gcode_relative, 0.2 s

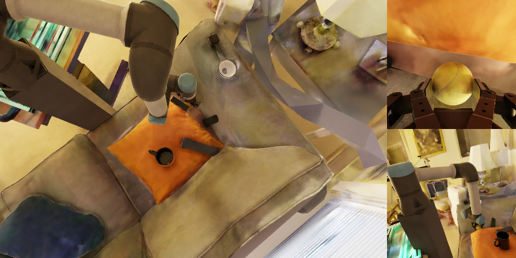R 272 436 66, 0 0 -100, -95 -31 0, 56. Camera 571 236 1350, -13 10 -99, 61 79 0

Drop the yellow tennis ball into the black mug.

G91 G1 X0.4 Y-0.4 Z0.5 A-0.1 B0.1 C0.0 S16.5
